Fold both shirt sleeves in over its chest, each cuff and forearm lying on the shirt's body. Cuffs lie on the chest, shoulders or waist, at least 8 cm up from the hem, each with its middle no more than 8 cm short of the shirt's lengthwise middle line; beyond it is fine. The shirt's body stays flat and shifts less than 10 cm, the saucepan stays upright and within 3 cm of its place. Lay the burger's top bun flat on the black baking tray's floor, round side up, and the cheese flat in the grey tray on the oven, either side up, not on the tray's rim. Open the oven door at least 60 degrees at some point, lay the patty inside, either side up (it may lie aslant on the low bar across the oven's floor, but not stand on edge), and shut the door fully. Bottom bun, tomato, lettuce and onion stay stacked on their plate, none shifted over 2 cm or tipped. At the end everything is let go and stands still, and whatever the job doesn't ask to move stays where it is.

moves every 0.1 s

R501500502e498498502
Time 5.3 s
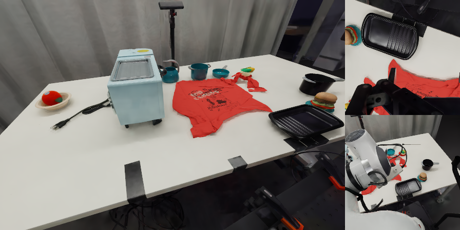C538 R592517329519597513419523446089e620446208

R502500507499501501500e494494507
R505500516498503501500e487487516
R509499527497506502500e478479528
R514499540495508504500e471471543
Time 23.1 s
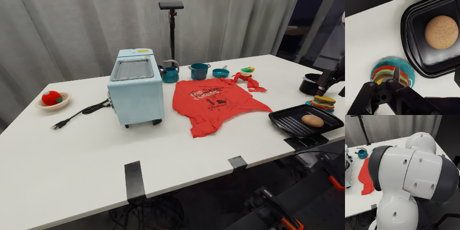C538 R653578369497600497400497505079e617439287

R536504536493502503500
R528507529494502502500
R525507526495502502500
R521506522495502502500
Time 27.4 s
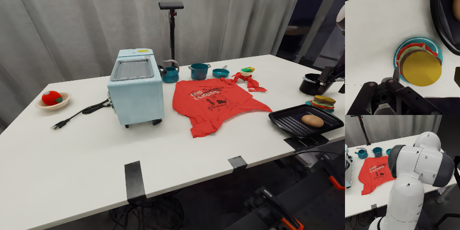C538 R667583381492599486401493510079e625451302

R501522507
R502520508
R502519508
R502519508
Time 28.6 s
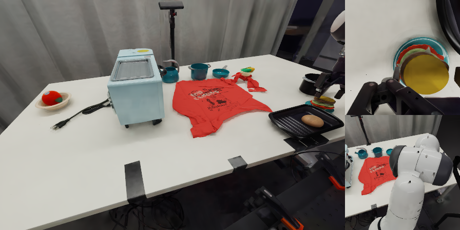C538 R667590381493599487401494509079e626454305

R501506506
R501503505
R501500504
R501499504
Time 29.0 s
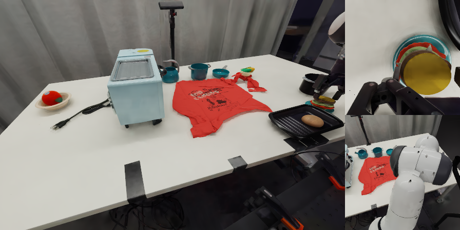C538 R667591382493599488401494509079e627454306

R501498503
R500499501
hold
hold
R499500498
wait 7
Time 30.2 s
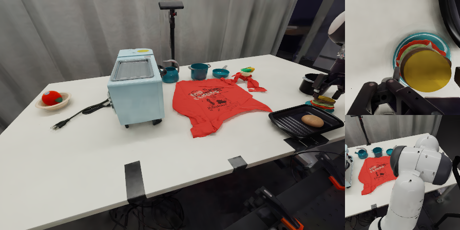C538 R667591383493599488401494510079e627455306

hold
hold
hold
R500499500500500500475
R500499500500500500475
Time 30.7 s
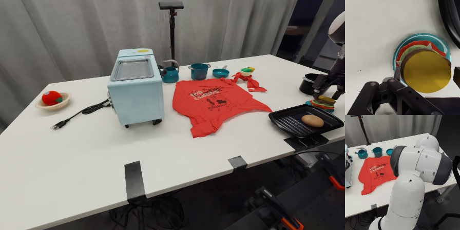C538 R667591383492599488401494510072e627455306

R500499500500500500477
R500499500500500500488
R500500500500500500490
R500500500500500500490
R500500500500500500490
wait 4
R500494500
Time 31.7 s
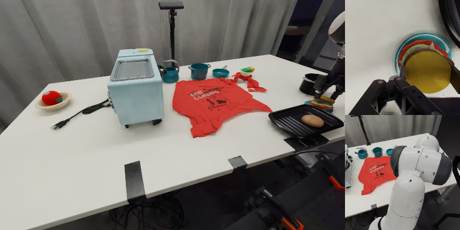C538 R667591383492599488401494510064e627455306

R500488500
R498470500
R496453499
R485439498
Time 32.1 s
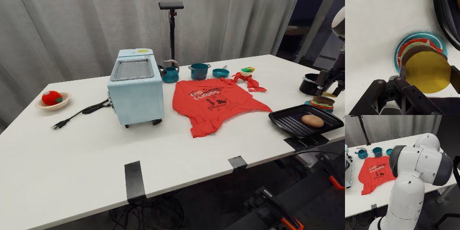C538 R666584383492599488401493510064e626452304

R474431496
R464429495
R458431492
R457434489
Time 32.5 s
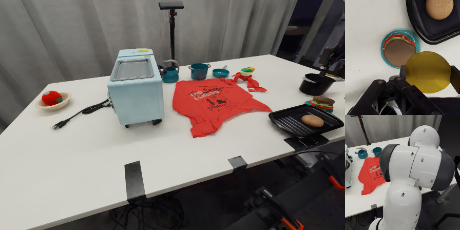C538 R657563385490599488401492510064e620444295

R458437486
R472457486
R486477486500500497490
R497495487500500497490
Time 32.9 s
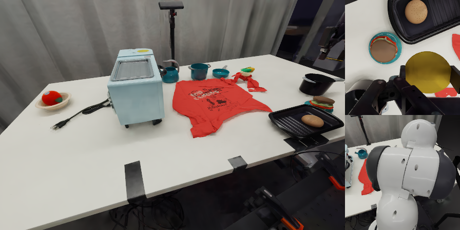C538 R647548384490599489401491509064e615439287

R502505489499500497490
R503507491499500497490
R504505493499500497490
R504503495500500497490
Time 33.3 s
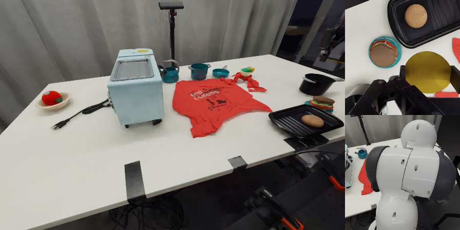C538 R647550382491599487401492510064e615438286

R504500498501500497490
R503499500
R501498501
hold
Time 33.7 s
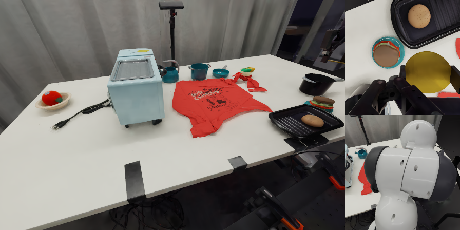C538 R648550382493599488401494510064e614438286

hold
hold
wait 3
R496500504e500501503
R481499516500499499490e497503508
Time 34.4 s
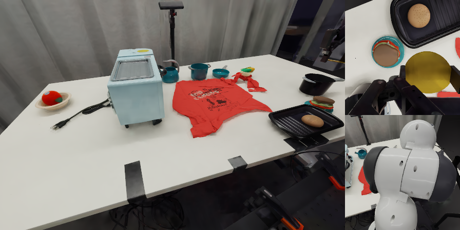C538 R647550382493599488401494510064e613438286

R459497532500497498490e492506515
R431495550501495497490e485510524
R401493565501493496490e478515533
R374493573502492496490e470521542
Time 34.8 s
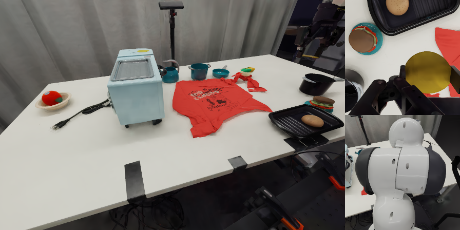C538 R630547391496599490400497505064e610438288

R406498555500495497490e478519536
R390499551500495497490e471523539
R369498545500494497490e463527540
R398498534499495498490e470524533
